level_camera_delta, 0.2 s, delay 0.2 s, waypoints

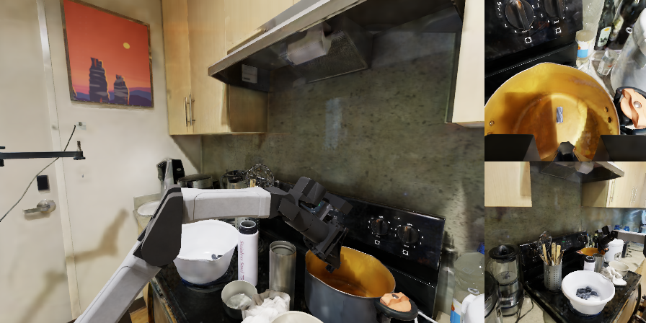R 241 332 479, 78 61 14, 18 0 -98, 15. Camera 517, 0 12 99, 100 0 0

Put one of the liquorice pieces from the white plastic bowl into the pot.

R570568503500519495485
